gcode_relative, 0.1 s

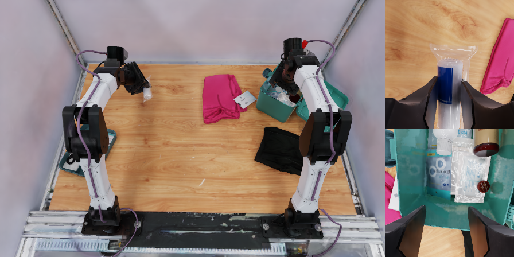R 493 -308 155, 50 -21 -84, -53 -84 -10, 55. L 514 230 131, 59 -31 -74, 24 -81 53, 28. Camera -170 18 979, 50 2 -87, 2 -100 -1

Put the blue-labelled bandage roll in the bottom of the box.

T1 G91 G1 X-5.6 Y11.2 Z2.0 A2.8 B-0.7 C0.8 S59.2
T2 G91 G1 X-5.9 Y-8.0 Z5.2 A-2.7 B-0.4 C-0.6 S0.0
